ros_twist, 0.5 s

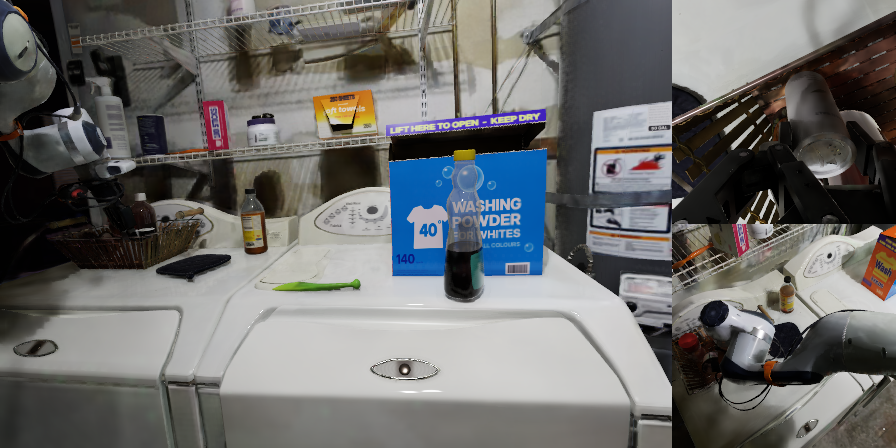R 467 642 83, 26 1 -96, -7 100 -1, 40. Camera 185 -467 250, 69 71 -17, 71 -70 -7

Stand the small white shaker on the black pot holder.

twist: {linear: {x: -0.025, y: 0.002, z: 0.174}, angular: {x: 0.00, y: 0.00, z: 0.06}}
gripper: {position: 0.000}
